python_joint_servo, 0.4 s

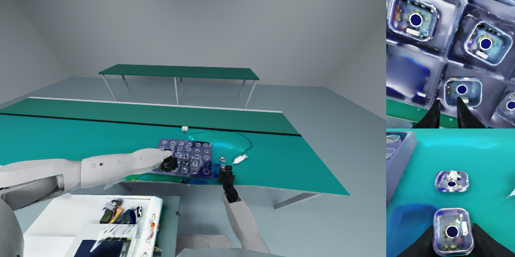R joints 19 -4 11 100 -7 -13 -18, 513 -166 14, 92 -9 -39, -9 -100 0, 39. L joints 68 53 -104 -103 139 12 -59, 505 208 56, 18 3 -98, 22 -98 1, 17. Torso joints -239. Base. Camera 158 59 777, 72 0 -70, 0 -100 0
right.servo_j([0.323, -0.070, 0.199, 1.742, -0.126, -0.224, -0.307])
right.gripper.move(0.039)
left.servo_j([1.179, 0.926, -1.813, -1.806, 2.424, 0.214, -1.021])
left.gripper.move(0.017)
torso.move(-0.239)
base.move(0.000, 0.000, 0.000)

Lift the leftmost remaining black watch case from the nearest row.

right.servo_j([0.323, -0.070, 0.196, 1.735, -0.126, -0.226, -0.309])
right.gripper.move(0.032)
left.servo_j([1.163, 0.926, -1.798, -1.804, 2.419, 0.217, -1.025])
left.gripper.move(0.018)
